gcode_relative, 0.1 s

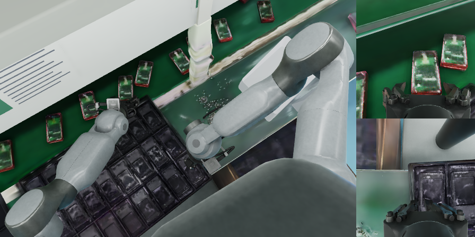R 257 -169 13, 0 1 -100, -8 100 1, 15. L 644 -70 -3, 62 -33 -71, -46 -89 0, 82. Camera 114 -9 1080, 29 -17 -94, -51 -86 0

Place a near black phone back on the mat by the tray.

T1 G91 G1 X0.1 Y-0.4 Z2.3 A0.0 B0.0 C0.0 S14.6
T2 G91 G1 X0.0 Y0.0 Z0.0 A0.0 B0.0 C0.0 S81.7
